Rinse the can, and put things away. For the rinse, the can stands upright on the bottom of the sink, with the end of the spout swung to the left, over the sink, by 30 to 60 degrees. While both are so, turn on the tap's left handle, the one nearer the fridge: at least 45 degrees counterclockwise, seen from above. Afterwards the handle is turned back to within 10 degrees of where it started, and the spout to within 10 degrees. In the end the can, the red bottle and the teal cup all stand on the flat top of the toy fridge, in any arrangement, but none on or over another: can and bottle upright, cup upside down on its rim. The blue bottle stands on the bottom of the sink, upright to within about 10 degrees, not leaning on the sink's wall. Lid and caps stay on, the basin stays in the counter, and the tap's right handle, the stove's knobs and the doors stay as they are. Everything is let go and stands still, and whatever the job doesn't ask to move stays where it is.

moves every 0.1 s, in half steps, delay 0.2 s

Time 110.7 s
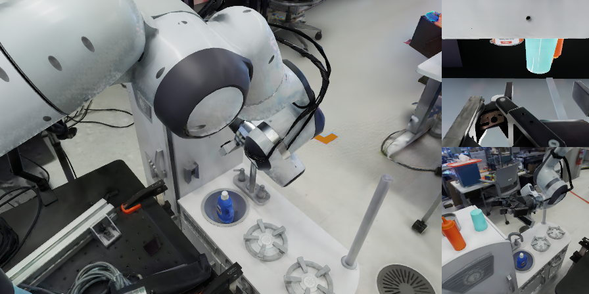C542 R492620450441474577420502440070e485546340

R480494492496494500500
R482496492496494500500
R484496494
R486496494
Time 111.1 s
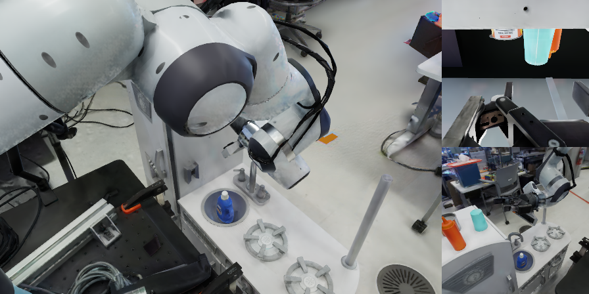C542 R493619448441474576421502439070e486544338

R488496496
R492496498
R496498500
hold
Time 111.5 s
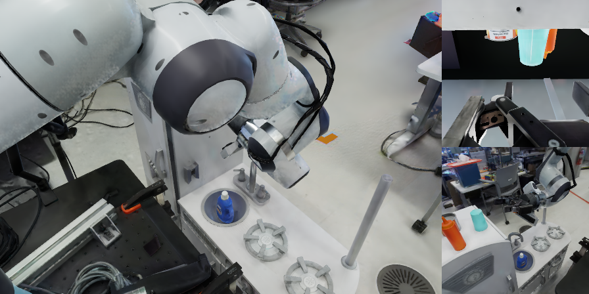C542 R492619447439475575422502438070e486543338

hold
R502504502
R504504502
R504504502
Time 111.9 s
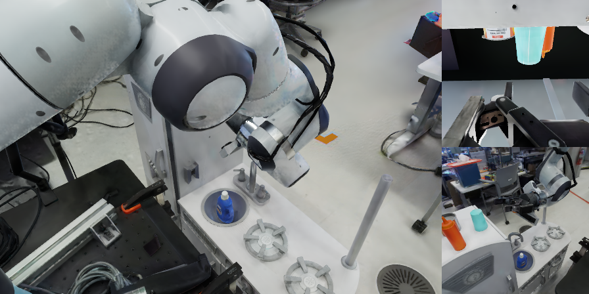C542 R491618447439475575422501437070e485542338

R504502502
R504502502
R504502502
R504502502
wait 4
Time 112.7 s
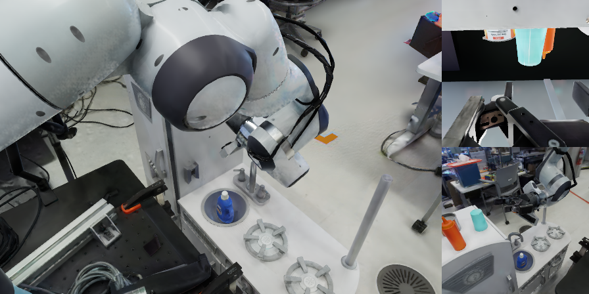C542 R491618447439475575422501437070e485542338

hold
hold
hold
hold
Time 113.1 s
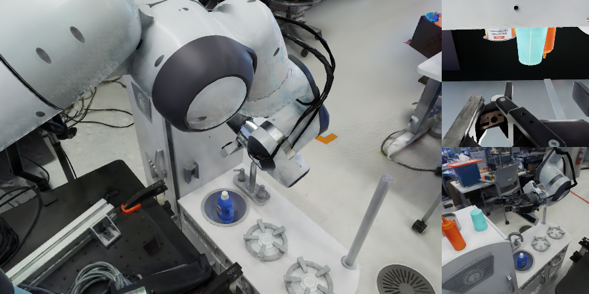C542 R491618447439475576422501438070e486542338

hold
hold
hold
hold
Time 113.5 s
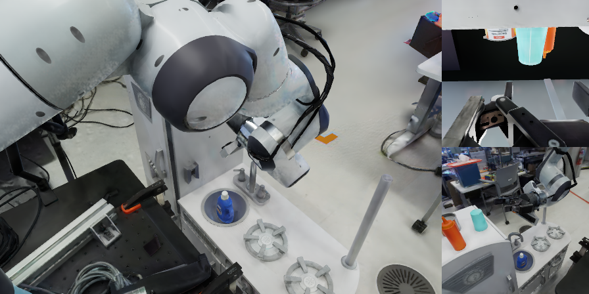C542 R491618447439475576422501438070e486542338

hold
hold
hold
hold
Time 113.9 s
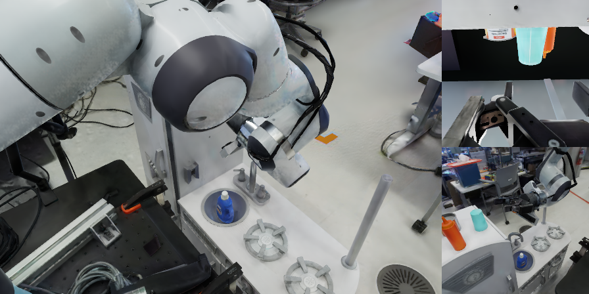C542 R491618447439475576422501438070e486542338

done
